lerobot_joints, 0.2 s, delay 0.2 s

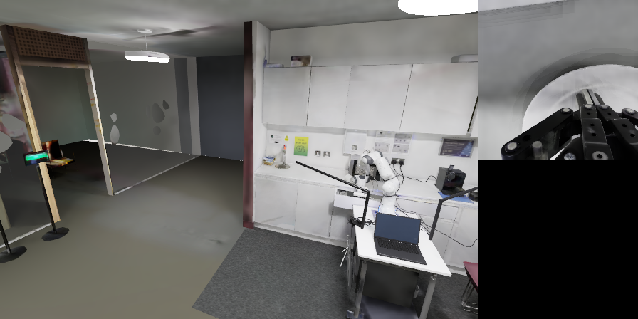R joints -117 -30 156 -132 -156 196 -153, 280 230 -171, 12 -3 -99, 13 99 -2, 0. Camera -2589 581 1160, 88 36 -30, 37 -93 0
{"j1.pos": -117.0, "j2.pos": -30.5, "j3.pos": 155.9, "j4.pos": -132.5, "j5.pos": -155.9, "j6.pos": 195.8, "j7.pos": -153.1, "grip.pos": 0}

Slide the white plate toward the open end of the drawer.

{"j1.pos": -116.9, "j2.pos": -29.1, "j3.pos": 157.2, "j4.pos": -134.9, "j5.pos": -155.1, "j6.pos": 195.0, "j7.pos": -153.1, "grip.pos": 0}
